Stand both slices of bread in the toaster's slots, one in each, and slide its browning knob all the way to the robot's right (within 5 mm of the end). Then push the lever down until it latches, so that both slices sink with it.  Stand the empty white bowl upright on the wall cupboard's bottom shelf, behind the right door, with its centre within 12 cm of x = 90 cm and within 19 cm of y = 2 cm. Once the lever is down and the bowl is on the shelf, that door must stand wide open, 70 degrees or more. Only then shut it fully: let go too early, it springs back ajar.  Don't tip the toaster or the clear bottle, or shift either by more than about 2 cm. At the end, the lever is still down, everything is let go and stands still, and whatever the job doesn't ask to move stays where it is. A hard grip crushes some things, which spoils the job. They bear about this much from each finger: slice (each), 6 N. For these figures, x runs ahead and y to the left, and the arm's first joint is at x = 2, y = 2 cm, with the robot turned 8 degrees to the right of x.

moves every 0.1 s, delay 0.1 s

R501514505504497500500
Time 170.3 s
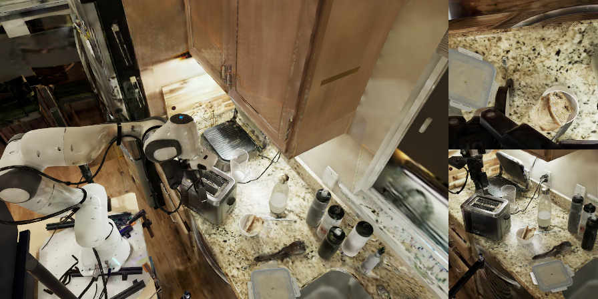C548 R476736403512598481465521591087e352666385

R502529509509494501500
R503541513513492501500
R503547515515490502460
R503548516515489501460
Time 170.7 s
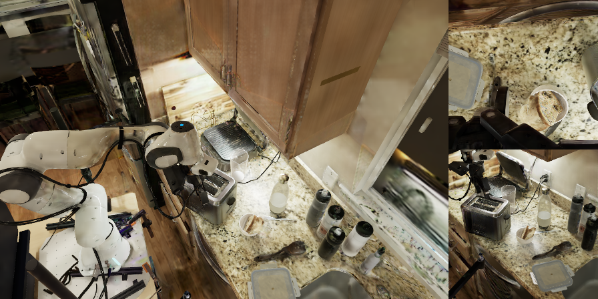C548 R477743405512599489461515591087e353665384

R503547517515489501460
R502547518516489501460
R501546519516489501460
R501545518516489501466
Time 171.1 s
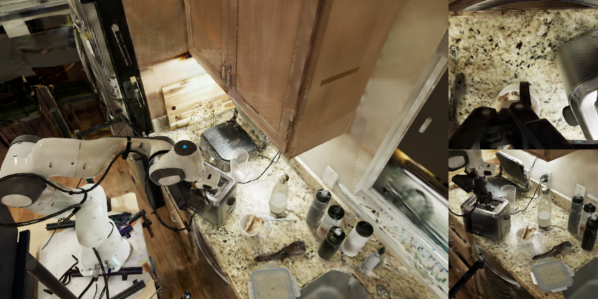C548 R478758410511599504452501588052e356665382

R498545518516489501475
R496545518516489500485
R495543518516489500494
R493543518515489500500
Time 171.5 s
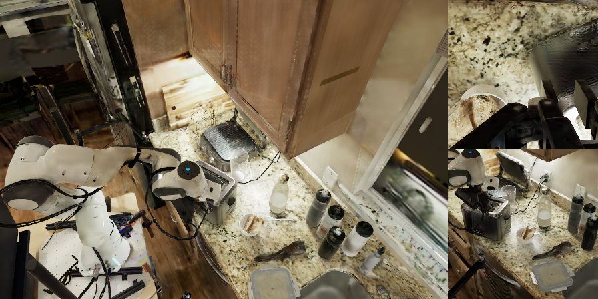C548 R477772415508597521444487582023e363664379

R491543518515489500500
R490542518515489500500
R488542517515489500500
R487542516515490499500
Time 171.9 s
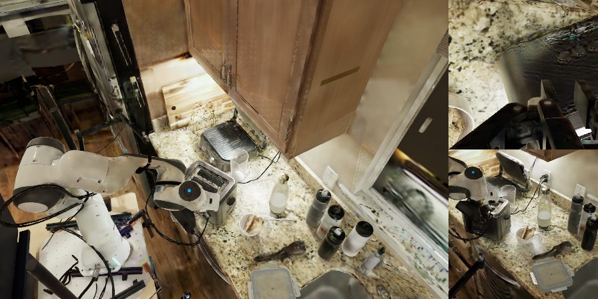C548 R473785420503593537436474572023e371664377

R487539515514490499500
R491529510510493499500
R494525508507494498500
R496521508507494498500
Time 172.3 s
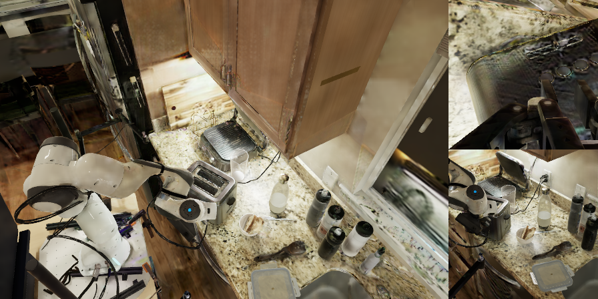C548 R468796425499587550431463562023e380663378

R496519508507495498500
R496518506506495499500
R497515505505496499500
R498511505504496499500
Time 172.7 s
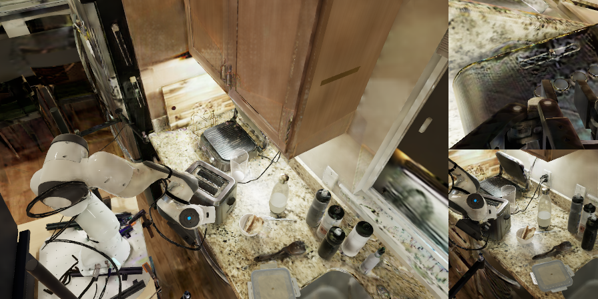C548 R466802427498584555428461557023e385664381

R500508505504496499500
R500507505504496500500
R501506505505497500500
R502506505504497500500
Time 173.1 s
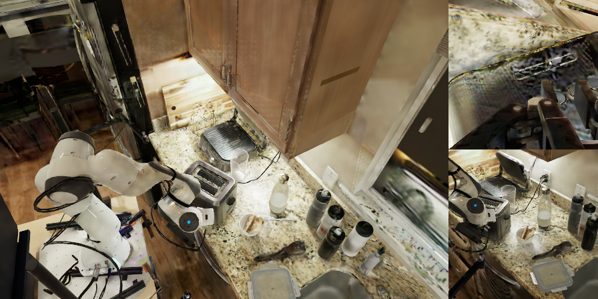C548 R464805428496582557426459553023e389664385

R504504504503498499500
R506501503502498499500
R506499503
R506498503
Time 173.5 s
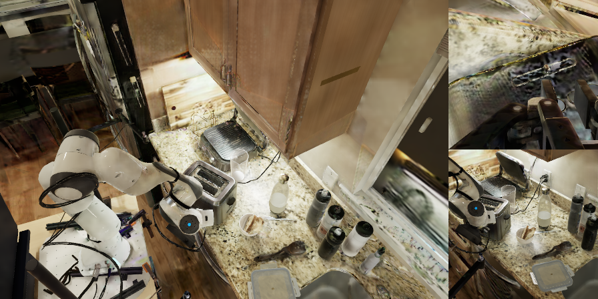C548 R463807428495581558426458552023e391664387

R506497502
R506497502
R505498502
R503499501
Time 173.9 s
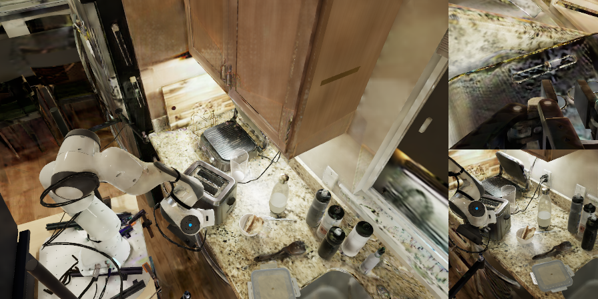C548 R464806428495581559425458551023e391664388

hold
hold
hold
hold
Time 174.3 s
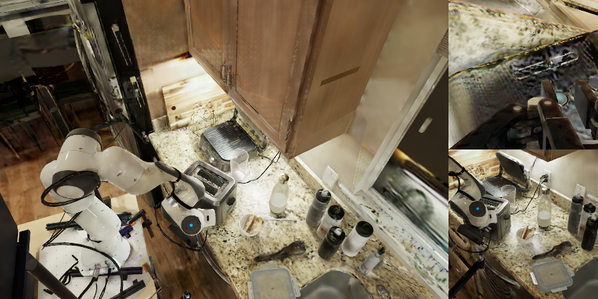C548 R465806429495580559425458550023e392664389

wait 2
R497512507
R494525514
R493528514
R491534512
R493533511497499501500
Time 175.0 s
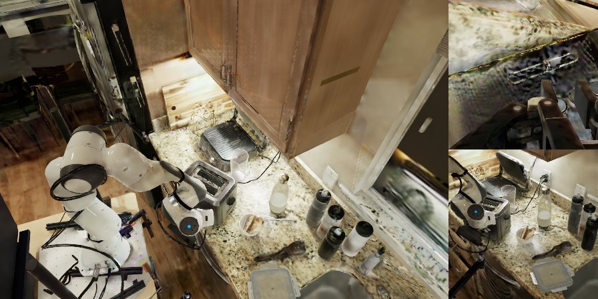C548 R463810433496579562425457550023e396665394

R495531511
R496528510
R498520506
R499517504
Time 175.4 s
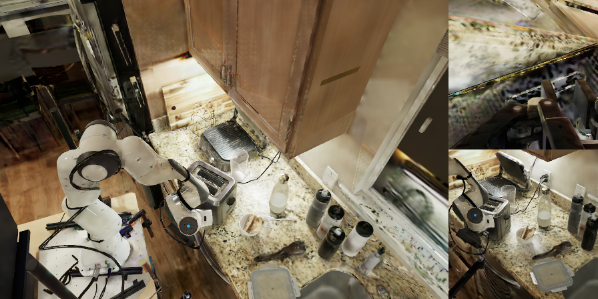C548 R462818436496579561425457550023e401668405

R500514504
R500513504
R499513504
R499513503
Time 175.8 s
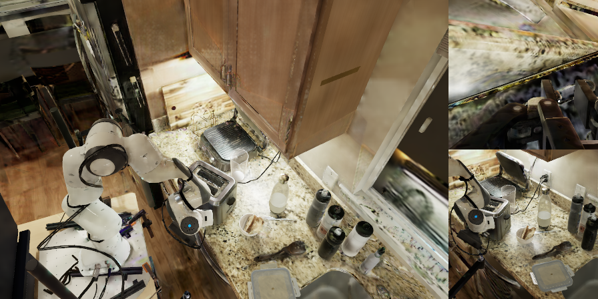C548 R462821438496579561425458550023e404670410

R499513503
R499512503
R498510501
R498507500
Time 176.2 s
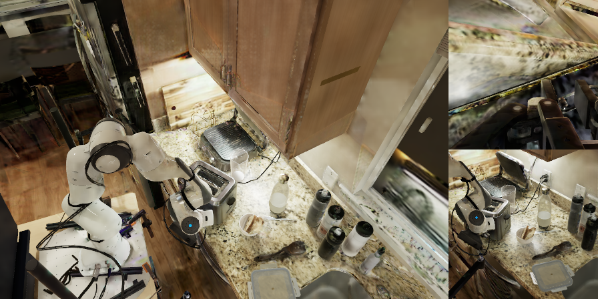C548 R463824439496580560425458550023e406672413

R498505499
R498503499
R498502499
R498502499
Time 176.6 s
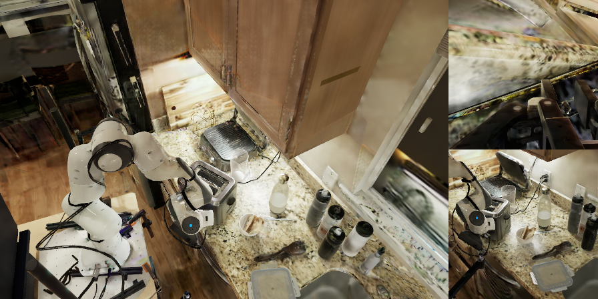C548 R463825439495580560425458550023e407672414

R498502499
R499502498
R499501498
hold
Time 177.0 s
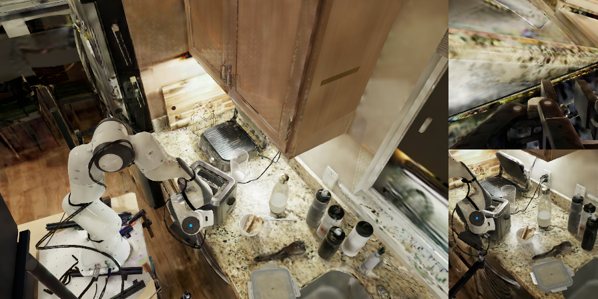C548 R462825439495580560425457550023e407672414

hold
R501500502
R502500504
R504500506
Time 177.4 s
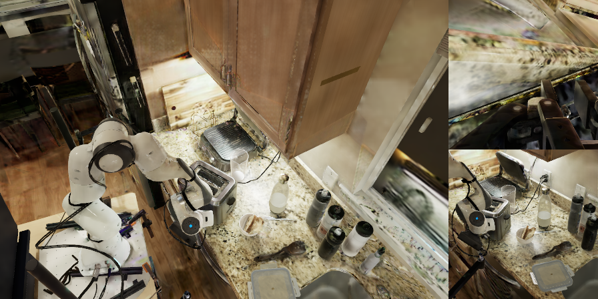C548 R462826439495580560425457550023e407673414

R505500506
R507500507
R507501507
R500500500500500500500
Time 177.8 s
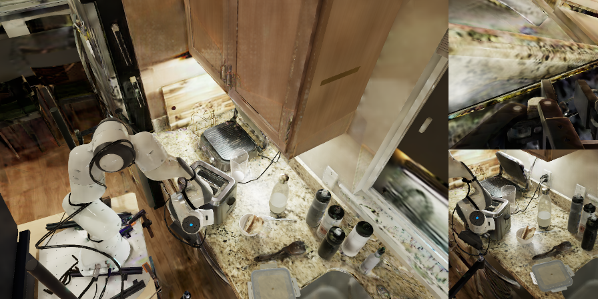C548 R462826441495580560425457550023e407673415

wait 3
R502499498
R504498496499501500500
R508498493
R512498491
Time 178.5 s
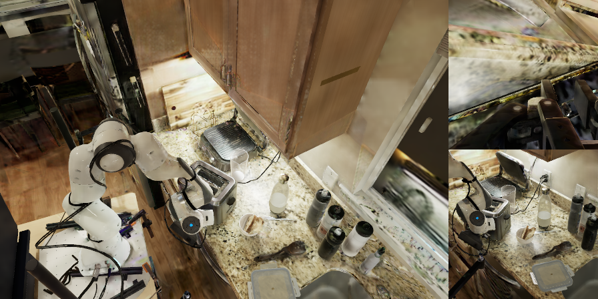C548 R463826440495580560425457550023e408673415

R517498489
R518499487
R514500489
R513500490
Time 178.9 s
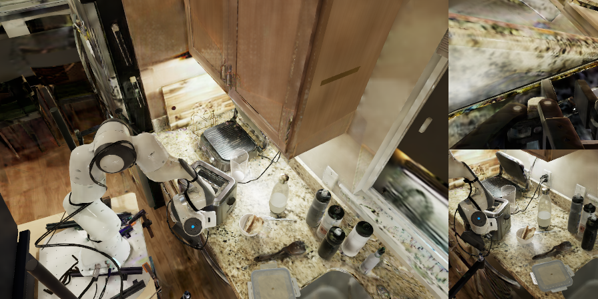C548 R467825438497580560425459551023e409673414

R512500491
R511500491
R510500492
R510500492
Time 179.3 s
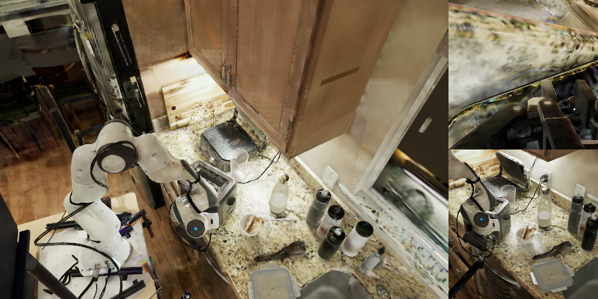C548 R470825436497580560425459551023e410674414

R510500492
R509500493
R507500494
R506500494
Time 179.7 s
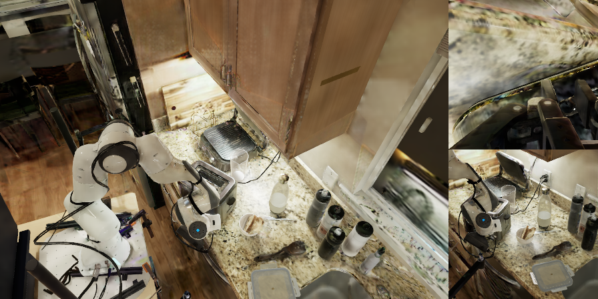C548 R471825435497580560425459551023e411675415

R506500494
R506500494
R506500494
R506500494
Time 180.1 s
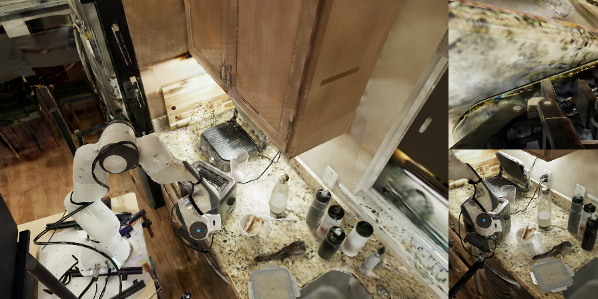C548 R471825435497579561424458551023e412675415

R506500494
R506500494
R506500494
R506500494
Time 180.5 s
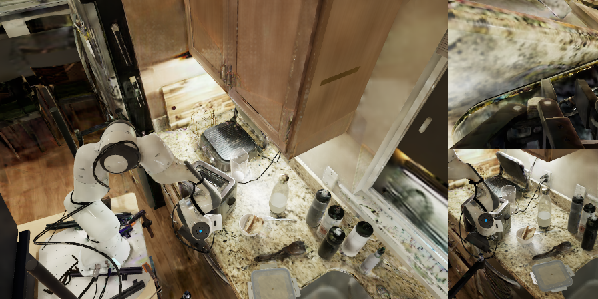C548 R471825435494579561425457549023e412675415

R506500494
R501489483
R496478471
R506471462497500499500
R515466459497501498500
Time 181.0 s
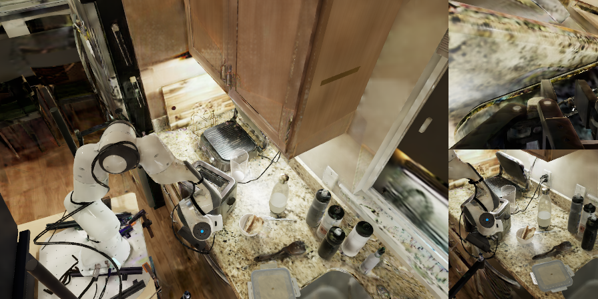C548 R471825433492580560425456549023e412675415

R514467473
R518469484499499499500
R520472488499498500500
R523474489499497501500
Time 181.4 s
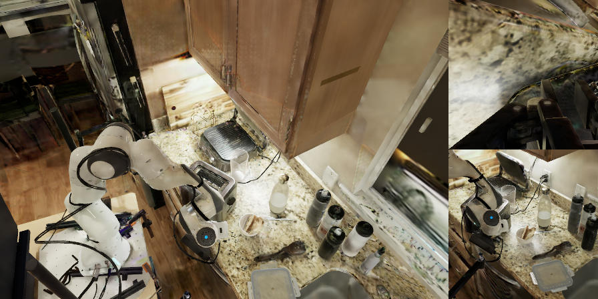C548 R479816417494584555424461552023e409672407

R526475488499497501509
R527476486499497501509
R526479486498497502508
R529481489497496502500
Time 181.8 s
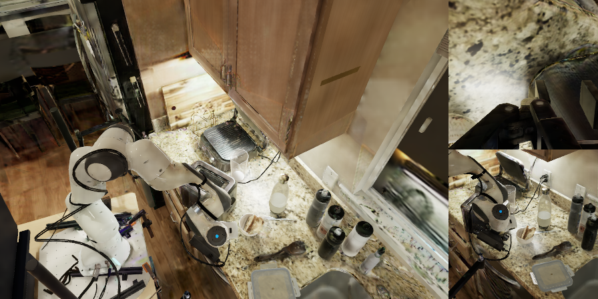C548 R488809411494585552423463552032e410672405

R533483492496496503500
R530487496497496503500
R533489501496496503500
R535491505496495503500
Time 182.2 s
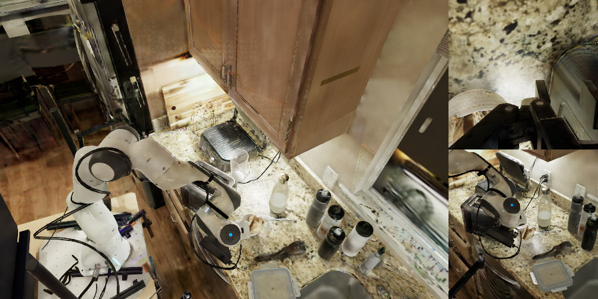C548 R499803405493587548422465551032e413674406

R531493508496495503500
R534494514496495503500
R537496519496495503500
R535496521496496503500
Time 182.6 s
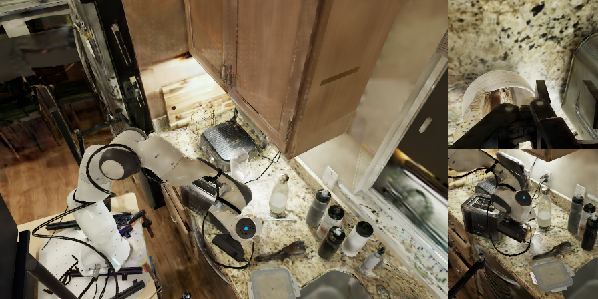C548 R509800405491590543420467551032e419678410

R537497525496496503500
R537498527496496503500
R536498528496496502500
R527499523497496502500
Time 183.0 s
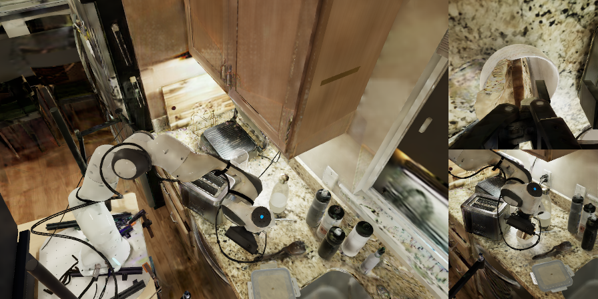C548 R519798408489591539419469550032e424683413

R523499521498497502500
R519498519499497502500
R518497518500498502500
R516497517500498502500
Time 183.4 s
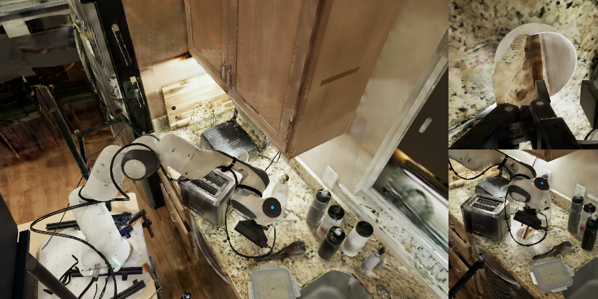C548 R529798413487593534418471549032e430689416

R513497517500498502500
R510497516
R509497516
R508497516501498502500
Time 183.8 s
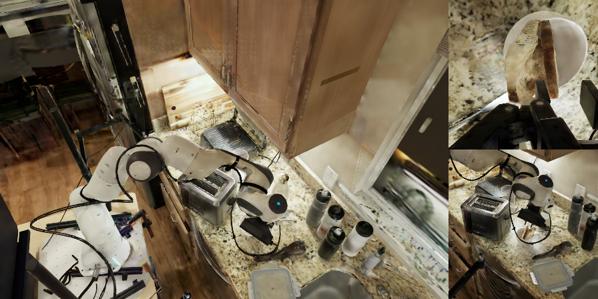C548 R533798414487594533418471549032e432692416

R508497516
R507497515500498502500
R504497514
R501497513
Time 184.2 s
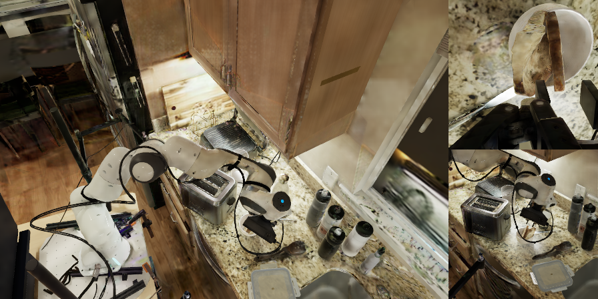C548 R536798416486594532418471549032e434694416

R499497512
R498497512
R498497512
R499497510
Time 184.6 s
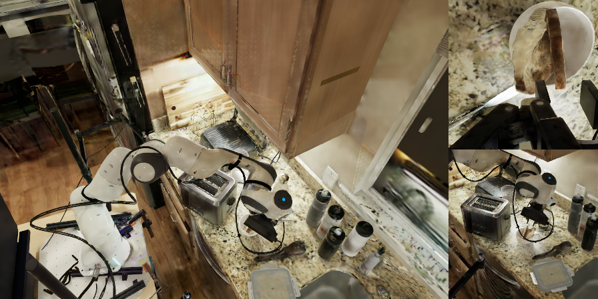C548 R536798417485594531417471548032e435695417

R499498507
R499498503
hold
hold
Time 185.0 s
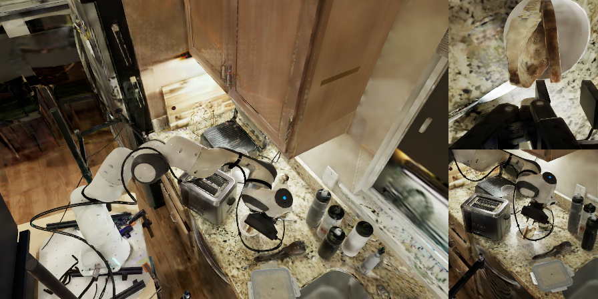C548 R536797419484593532417470547032e435695416

hold
hold
hold
hold
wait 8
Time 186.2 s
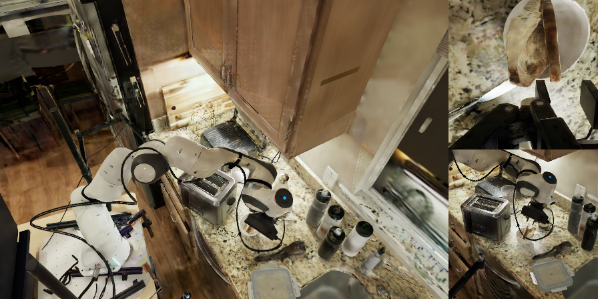C548 R536797419484593532417470547032e435695416

hold
R495513505501496500500
R493524509501493500500
R493524508500493500500
R496527506500494499500
R500528503499495497500
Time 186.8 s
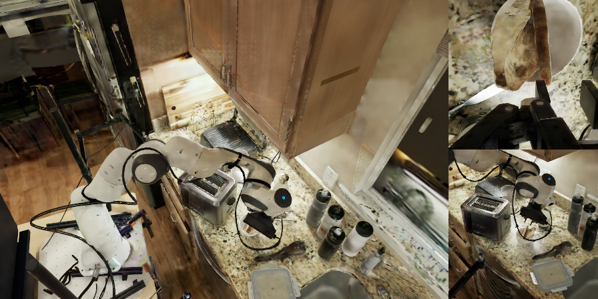C548 R534800422481593533416467544032e435695416

R502528501499496497500
R503527500499497497500
R503525499499498497500
R504523499499498497500
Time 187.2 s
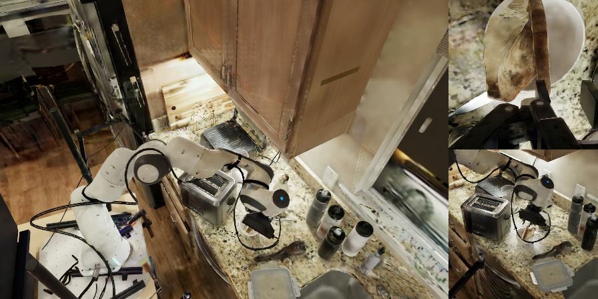C548 R532805424480593532415467542032e436696418

R504522499500498497500
R505521500500498497500
R506519499500499496500
R506519499500499496500
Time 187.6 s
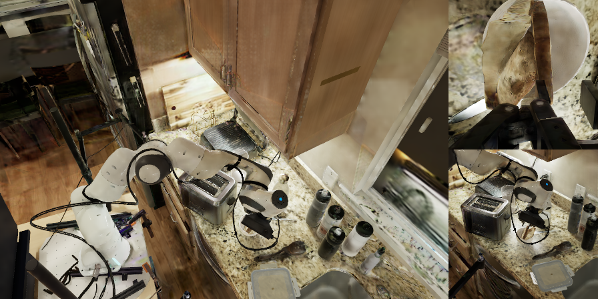C548 R531809425479593532415467541032e436697418

R505520499500499497500
R504520500500499497500
R506518499500499497500
R507515499501499497500
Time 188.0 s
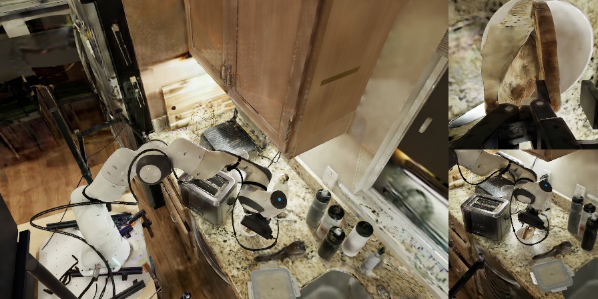C548 R530811425479593531415467541032e436698419

R507512498501499496500
R508511498501500496500
R508510498501500496500
R507510498501500497500
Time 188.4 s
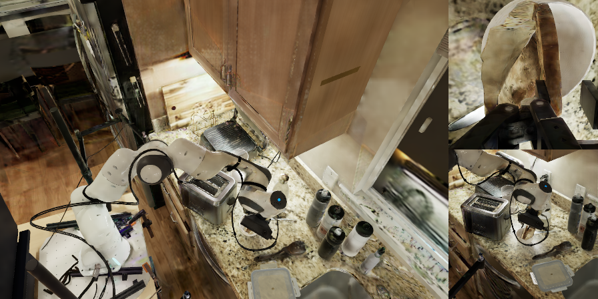C548 R530812426480593531415468541032e437698419

R506509498
R504507498
R503504498
R502500499
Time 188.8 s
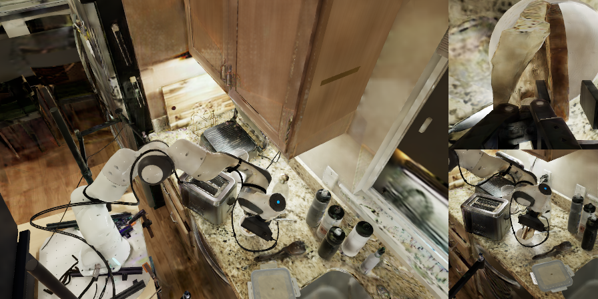C548 R531814425481593532414469541032e437699419

R502498499
R501498499
R501498500
R501498501
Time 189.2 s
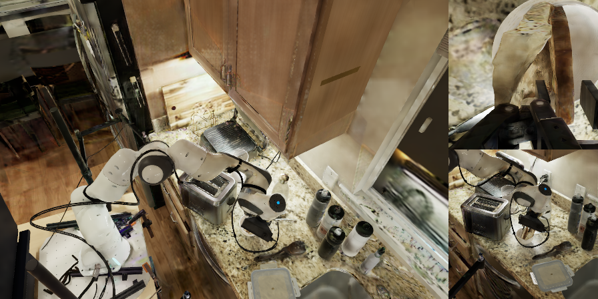C548 R532815425482593532414469541032e437700419

R501499501
hold
hold
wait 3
R499500500500500500474
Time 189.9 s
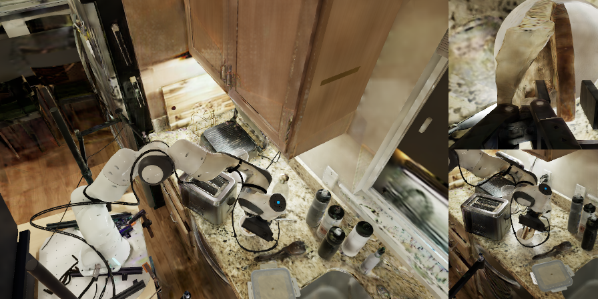C548 R532814425482593532414470541032e437700419

R499500500500500500474
R499500501500500500476
R499500501500500500486
R499500500500500500495
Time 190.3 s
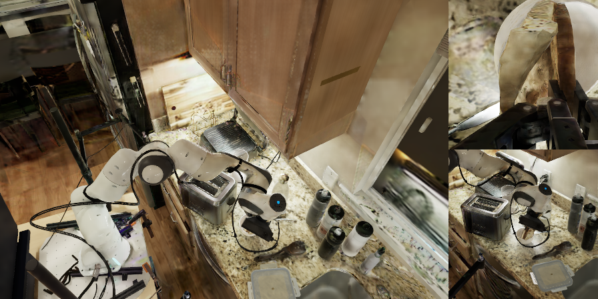C548 R532815425482593532414470541009e437700419

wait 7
R499492501
R499485502
R499475503
R499465504
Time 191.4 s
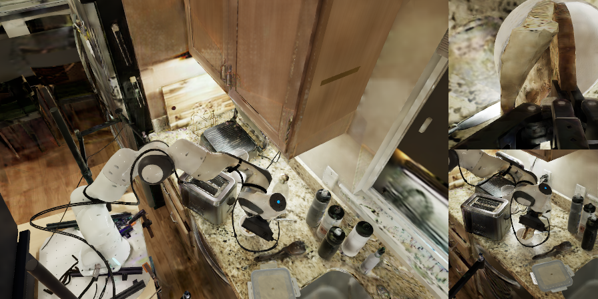C548 R532814425482593531414470541006e437699419

R498453504
R497444504499502501500
R493438504497507501500
R488435506496513501500
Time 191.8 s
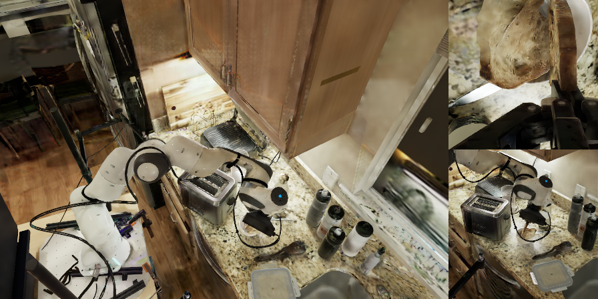C548 R533803426483593532414470541006e434695419

R481433507494521500500
R472433509493527500500
R466435510492531499500
R464437511492534498500
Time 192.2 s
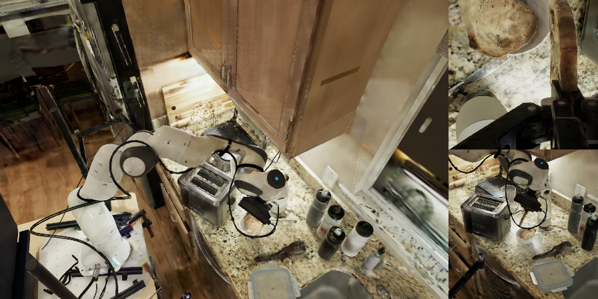C548 R532784428489595528423474558006e425685418

R460444513493534498500
R458450516494535498500
R456460519495535497500
R455467523495534497500
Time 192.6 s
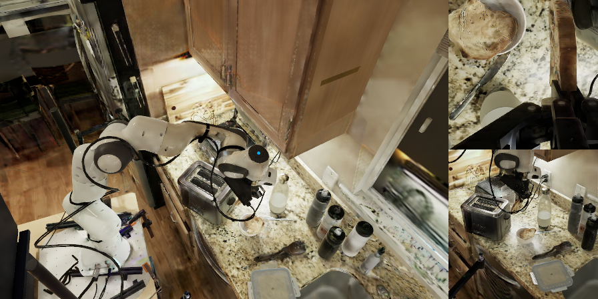C548 R525769432498598521444481581006e410674414

R453475528496534496500
R452480531497534495500
R450487535498534494500
R449491538499533494500
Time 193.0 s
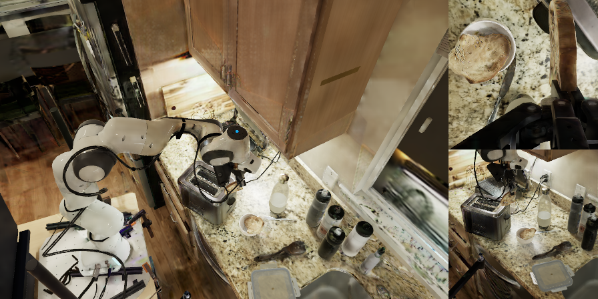C548 R513761440506599510480492598006e397666401

R449494540499533493500
R450495540498533493500
R451496539497533492500
R453496538497533492500
